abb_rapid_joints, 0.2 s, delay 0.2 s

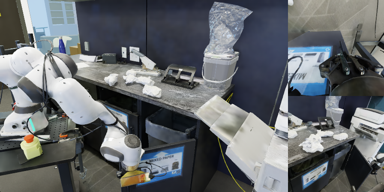R joints -65 74 27 -97 -29 150 -115, 455 -271 -317, 0 33 -94, -100 2 1, 13. Camera 315 -1036 493, 26 88 -39, 96 -28 0
MoveAbsJ [-65.1,74.3,26.7,-96.7,-28.9,149.9,-115.3], vmax, fine, tool0;
g_MoveTo 12.8;

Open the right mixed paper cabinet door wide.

MoveAbsJ [-66.5,75.0,27.6,-95.1,-29.2,146.9,-119.6], vmax, fine, tool0;
g_MoveTo 0.2;
